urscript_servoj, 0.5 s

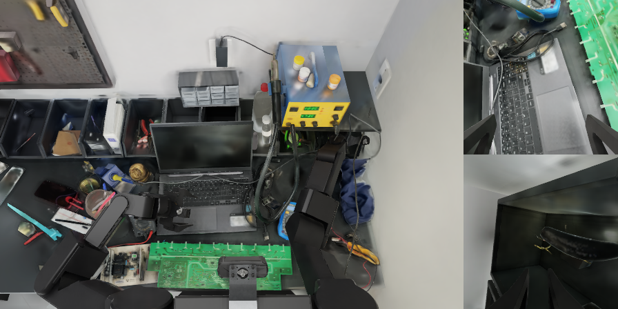R joints -45 0 -27 -61 -43 -39 19, 663 -395 123, 79 -33 -52, -58 -13 -80, 17. L joints 28 -49 -30 109 37 -65 -34, 337 146 173, 14 -73 -67, -91 17 -38, 84. Camera -22 20 1180, 49 -1 -87, -2 -100 0
servoj([-0.7884, -0.0055, -0.4695, -1.0568, -0.7558, -0.6843, 0.3320]) # right
rq_move(211) # right
servoj([0.4930, -0.8567, -0.5253, 1.9086, 0.6537, -1.1353, -0.6005]) # left
rq_move(41) # left

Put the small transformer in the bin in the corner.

servoj([-0.6846, -0.1095, -0.3991, -1.2633, -0.6133, -0.7936, 0.2433]) # right
rq_move(213) # right
rq_move(37) # left
